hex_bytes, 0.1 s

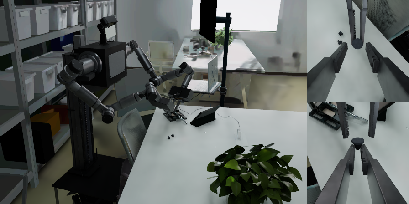R 103 749 1821, 40 77 49, 77 1 -64, 9. L 122 736 1843, -44 71 -55, -77 1 64, 30. Camera 870, 0 34 94, 100 0 0

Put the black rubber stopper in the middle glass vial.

800800800800800800FFF80380680D800800800AB9
